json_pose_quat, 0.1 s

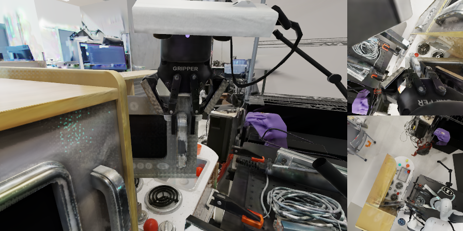R 409 207 424, 5 -6 -100, 86 51 1, 30. Camera 283 470 537, 46 -84 -30, -88 -48 0
{"arm": {"position": [0.409, 0.207, 0.424], "rotation": [0.035, 0.492, 0.870, -0.013], "gripper": 0.030}}

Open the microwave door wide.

{"arm": {"position": [0.409, 0.208, 0.428], "rotation": [0.030, 0.507, 0.861, -0.020], "gripper": 0.046}}
